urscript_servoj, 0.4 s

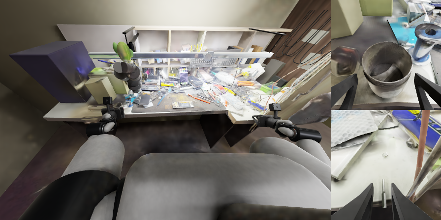R joints 31 52 48 -109 45 36 -27, 455 -553 17, 84 -4 -54, -5 -100 0, 23. L joints 30 30 32 -138 36 43 -1, 494 374 35, 90 10 -42, 11 -99 0, 73. Torso joints 697. Base. Camera 63 58 489, 69 -1 -72, 0 -100 2
servoj([0.5354, 0.9020, 0.8455, -1.8990, 0.7786, 0.6239, -0.4627]) # right
rq_move(190) # right
servoj([0.5188, 0.5215, 0.5530, -2.4037, 0.6243, 0.7431, -0.0173]) # left
rq_move(48) # left
set_torso([0.697])
set_base([0.000, 0.000, 0.0000])

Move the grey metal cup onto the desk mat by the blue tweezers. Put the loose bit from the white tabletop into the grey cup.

servoj([0.5299, 0.9072, 0.8368, -1.8892, 0.7755, 0.6151, -0.4703]) # right
rq_move(189) # right
servoj([0.4890, 0.5234, 0.5243, -2.3685, 0.6105, 0.7311, -0.0134]) # left
rq_move(47) # left
set_base([0.000, 0.000, 0.0004])
